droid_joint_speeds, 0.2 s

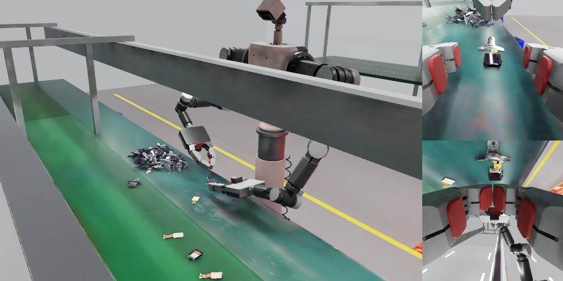R joints -86 91 -102 92 57 -84 -79, 317 -73 83, -2 85 -53, -100 -2 2, 10. L joints -99 -82 135 -26 51 -64 -30, 308 33 40, 5 -95 -30, -100 -5 -2, 106. Torso joints 118. Base. Camera 1095 1452 855, -43 -84 -34, -89 46 0

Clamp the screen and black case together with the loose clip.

[0.00, 0.00, 0.00, 0.00, 0.00, 0.00, 0.00, 0.91, 0.01, -0.01, -0.01, 0.00, 0.02, 0.02, -0.01, 0.00, 0.000, 0.000, 0.000, 0.00]
